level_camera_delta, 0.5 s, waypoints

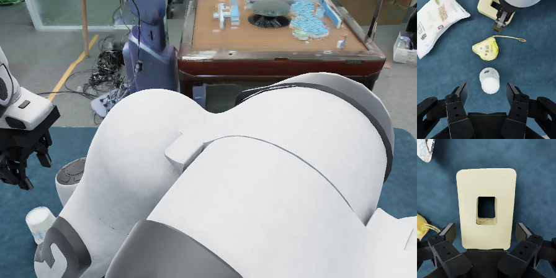R -223 718 350, -1 100 0, 78 0 -63, 85. L -370 502 444, 0 100 0, -23 -1 -97, 56. Camera 747, -1 68 73, 100 1 0

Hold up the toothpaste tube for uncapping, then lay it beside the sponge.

R580413507 L611538581500538500501
